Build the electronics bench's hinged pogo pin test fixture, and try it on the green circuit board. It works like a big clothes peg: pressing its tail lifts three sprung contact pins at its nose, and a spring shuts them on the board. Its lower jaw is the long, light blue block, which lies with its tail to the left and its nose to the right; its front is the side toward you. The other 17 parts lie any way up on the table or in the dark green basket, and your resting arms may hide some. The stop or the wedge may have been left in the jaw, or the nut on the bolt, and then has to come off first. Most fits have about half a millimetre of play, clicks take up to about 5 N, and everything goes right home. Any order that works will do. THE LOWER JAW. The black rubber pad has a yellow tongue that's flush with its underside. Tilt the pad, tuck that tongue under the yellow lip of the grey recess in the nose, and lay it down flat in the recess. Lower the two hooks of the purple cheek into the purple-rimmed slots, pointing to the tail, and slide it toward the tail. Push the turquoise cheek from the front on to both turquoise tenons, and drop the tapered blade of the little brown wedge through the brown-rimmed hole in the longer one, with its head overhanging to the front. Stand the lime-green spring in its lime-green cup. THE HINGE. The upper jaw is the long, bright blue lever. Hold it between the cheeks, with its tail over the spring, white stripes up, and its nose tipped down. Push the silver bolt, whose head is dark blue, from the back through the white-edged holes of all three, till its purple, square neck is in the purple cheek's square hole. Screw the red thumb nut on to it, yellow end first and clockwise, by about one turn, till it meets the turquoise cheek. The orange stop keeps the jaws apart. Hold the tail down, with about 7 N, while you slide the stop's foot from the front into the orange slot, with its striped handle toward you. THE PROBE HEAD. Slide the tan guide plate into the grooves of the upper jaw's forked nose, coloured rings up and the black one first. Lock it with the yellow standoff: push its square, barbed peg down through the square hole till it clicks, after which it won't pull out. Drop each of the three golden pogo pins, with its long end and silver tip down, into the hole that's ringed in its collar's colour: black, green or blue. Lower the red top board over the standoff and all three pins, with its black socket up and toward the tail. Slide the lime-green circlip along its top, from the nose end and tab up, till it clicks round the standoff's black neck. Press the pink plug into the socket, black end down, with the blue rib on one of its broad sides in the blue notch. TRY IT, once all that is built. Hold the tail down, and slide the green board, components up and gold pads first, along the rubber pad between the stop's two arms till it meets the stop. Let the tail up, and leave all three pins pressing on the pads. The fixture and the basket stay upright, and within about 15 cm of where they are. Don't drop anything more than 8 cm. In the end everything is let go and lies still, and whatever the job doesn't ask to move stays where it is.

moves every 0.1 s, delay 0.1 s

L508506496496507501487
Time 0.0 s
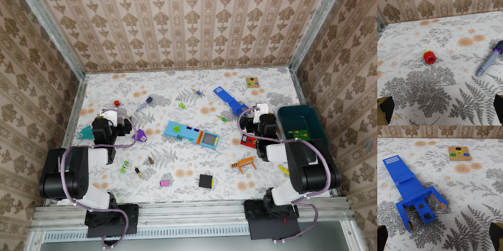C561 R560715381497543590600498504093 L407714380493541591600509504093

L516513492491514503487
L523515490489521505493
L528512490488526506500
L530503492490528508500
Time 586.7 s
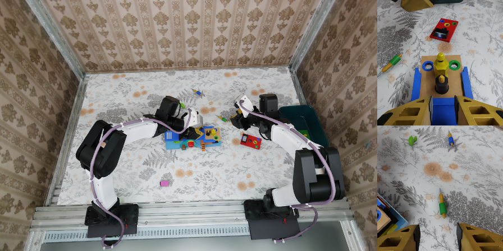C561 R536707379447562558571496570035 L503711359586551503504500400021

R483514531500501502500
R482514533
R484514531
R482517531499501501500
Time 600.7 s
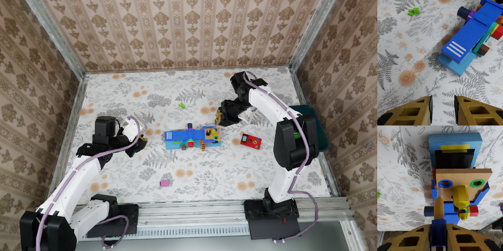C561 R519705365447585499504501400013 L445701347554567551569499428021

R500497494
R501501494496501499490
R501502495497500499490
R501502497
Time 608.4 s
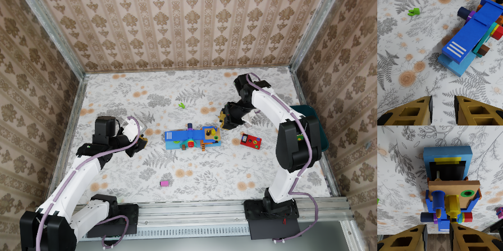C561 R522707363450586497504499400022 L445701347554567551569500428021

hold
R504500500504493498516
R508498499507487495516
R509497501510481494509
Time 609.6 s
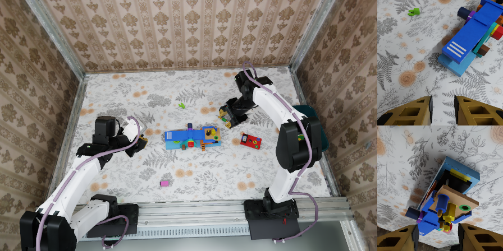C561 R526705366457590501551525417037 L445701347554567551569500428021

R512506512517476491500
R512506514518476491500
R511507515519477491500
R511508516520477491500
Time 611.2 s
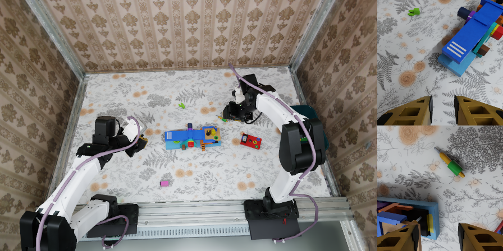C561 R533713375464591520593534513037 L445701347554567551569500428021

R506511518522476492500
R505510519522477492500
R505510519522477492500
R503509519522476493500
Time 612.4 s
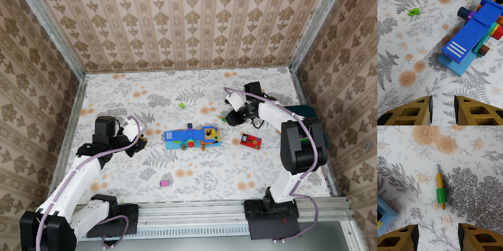C561 R536720381461586534571505570037 L445701347554567551569500428021

R498521506507490497500
R498522506505492498500
R498522505503494499500
R498521504502496500500
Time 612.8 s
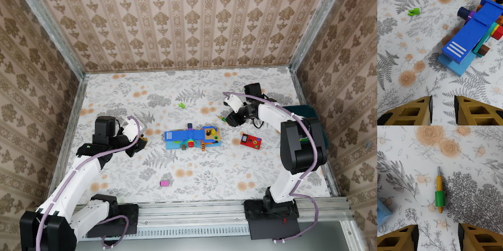C561 R535721382460585535565499576037 L445701347554567551569500428021

R498519503
R498517503
R499517503
R499517502
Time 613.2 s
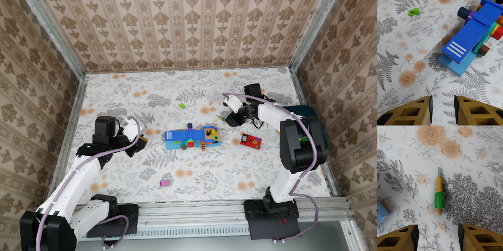C561 R535721382460584535564498577037 L445701347554567551569500428021

R499518502
R499515502
R499507503
R499500504
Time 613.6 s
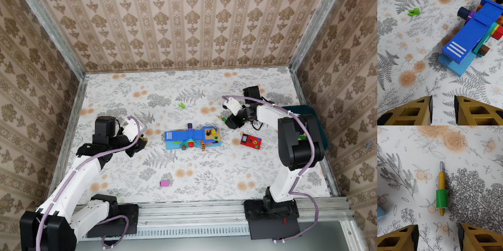C561 R535726382459585534563499577037 L445701347554567551569500428021

R499498503
hold
hold
hold
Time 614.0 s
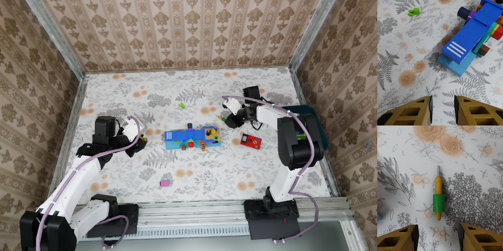C561 R535726383459584536563498577037 L445701347554567551569500428021

hold
R496506504
R493510508501501500500
R491513511502501500500
R491512510
R492510508501501500500
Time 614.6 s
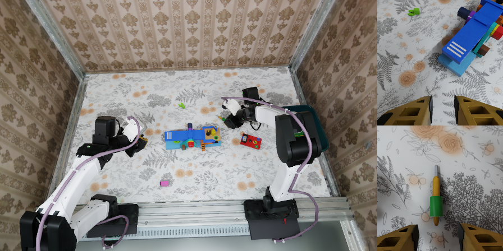C561 R535729385459584536563498577037 L445701347554567551569500428021

R491509505
R492510503
R492509504
R492509504499502500500
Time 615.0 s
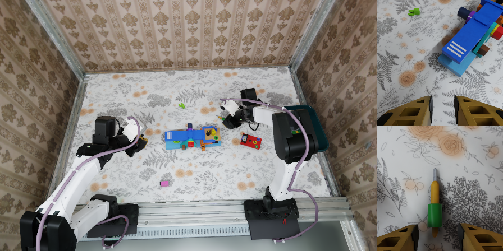C561 R533732385458583536563497578037 L445701347554567551569500428021

R493508503
R494507502
R494503502
R495502502
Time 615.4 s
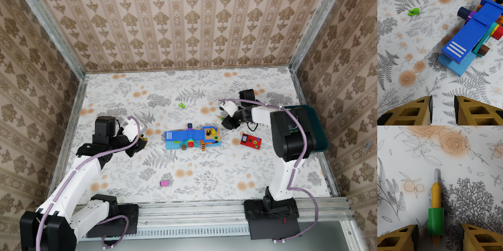C561 R533734386458583536563498578037 L445701347554567551569500428021

R495502502
R496502501
R496503501
R497502501
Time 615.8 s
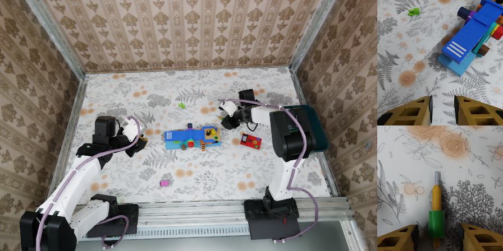C561 R532734386458583536563499578037 L445701347554567551569500428021

R499501502
R501499503
R501499503
R501498503
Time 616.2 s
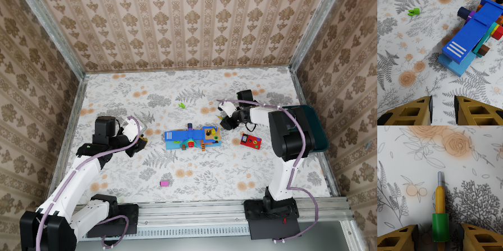C561 R531735385459584536564499577037 L445701347554567551569500428021

R500498502
R500498502
R499498502
R499498502
R499498502
R500498502
hold
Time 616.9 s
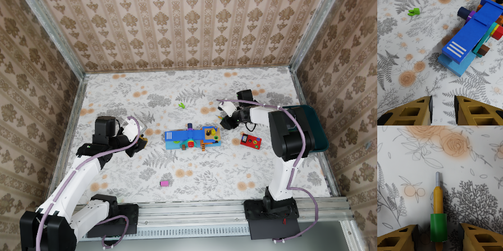C561 R531735386459584536564498577037 L445701347554567551569500428021

hold
hold
hold
R500500500499499500463
R500500499499499500463
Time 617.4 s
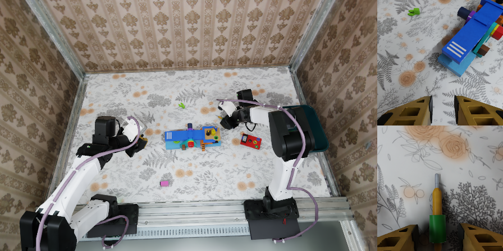C561 R531734387459584537564498577015 L445701347554567551569500428021

R500501499499499500484
R500502496498500500487
R500502496498500500487
R500502496498500500487
R500502496
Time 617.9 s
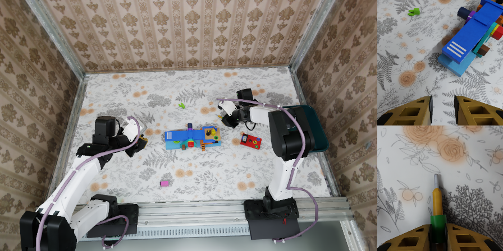C561 R531734387459584536564498577013 L445701347554567551569500428021

R500501497
R500501498
hold
hold
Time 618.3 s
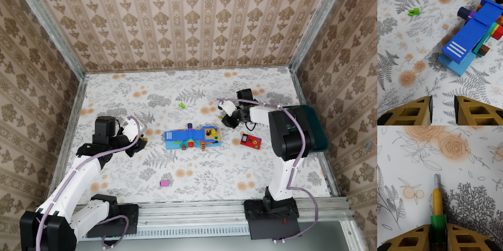C561 R531734386459584536564498577013 L445701347554567551569500428021

R501496491493504500490
R503491482486508501490
R502486480482513502490
R501483479480516504490
R500478481481519505490
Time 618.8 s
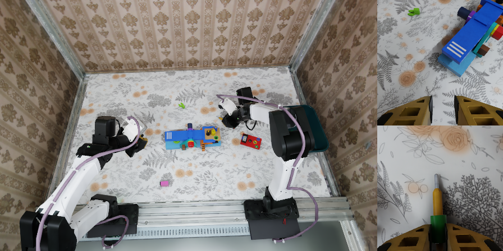C561 R532733383461588527570509571013 L445701347554567551569500428021

R498473482481520506490
R496469484482521506490
R495464486484522507490
R494463485484522507490
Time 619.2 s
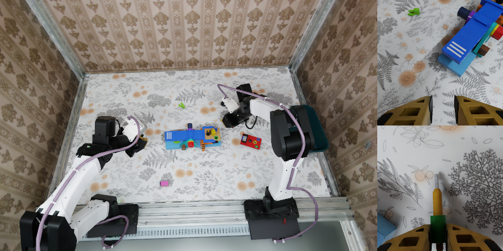C561 R532730379463591517582524553013 L445701347554567551569500428021

R494463484484522508490
R493463483484522508490
R493464482484522508490
R494464481483523508490
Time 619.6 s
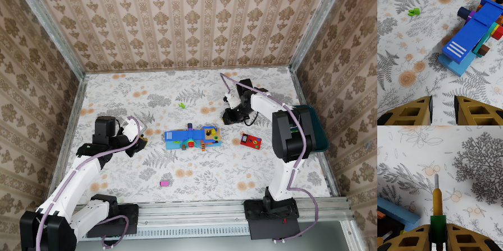C561 R531724376461592510589534531013 L445701347554567551569500428021

R494463482484523508490
R495463482484523508490
R495463481484523508490
R496464481483523508490
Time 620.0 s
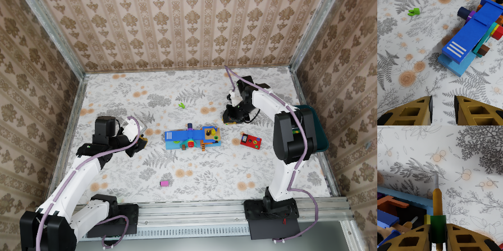C561 R530717371457590502590543502013 L445701347554567551569500428021

R495465481483523508490
R495465481483522508490
R496465480483523508490
R496465481483523508490
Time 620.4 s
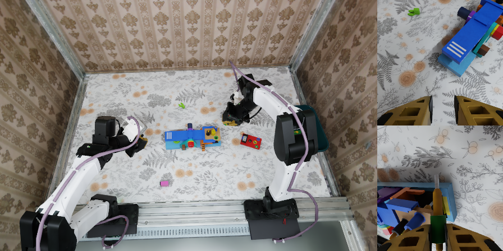C561 R528713368453588495587545481013 L445701347554567551569500428021

R497466481483523508490
R498467482483524508490
R498468482483524508490
R498468483483524509490
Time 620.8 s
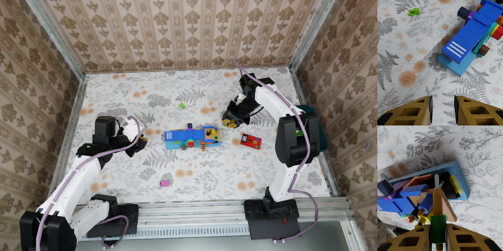C561 R527708363447585491578544456013 L445701347554567551569500428021

R497469483483523509490
R497471483482523509490
R496473482482523508490
R496475482481523508490
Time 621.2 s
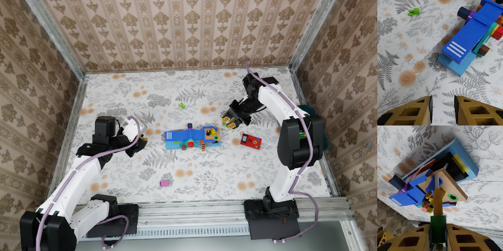C561 R525702361440579490563539433013 L445701347554567551569500428021

R497476481481523508490
R497480480480524509490
R497482480479524509490
R496483483479523509490
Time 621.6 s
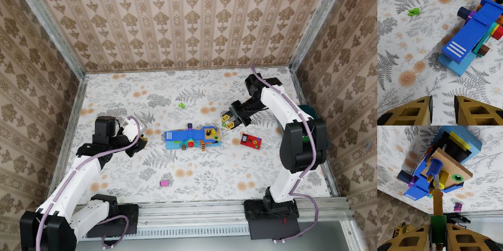C561 R524699357434574489548530418013 L445701347554567551569500428021

R496483487481523509490
R496485489481523509490
R496486490482523509490
R496487492484521508490
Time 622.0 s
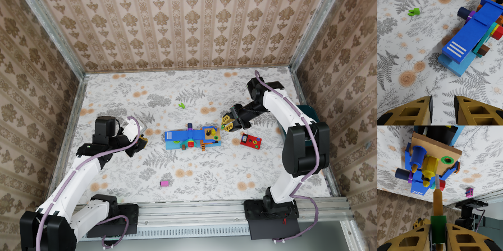C561 R522697354427568489527513405013 L445701347554567551569500428021

R497488493485520508490
R498489495487518507490
R498491495489516506490
R498492499493513505490
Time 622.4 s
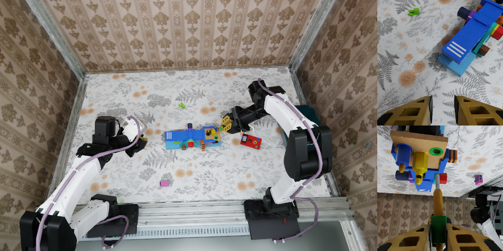C561 R521697353424565491513502401013 L445701347554567551569500428021

R498493501496510505490
R495497503499507504490
R493501504500505504490
R494500501500503503490
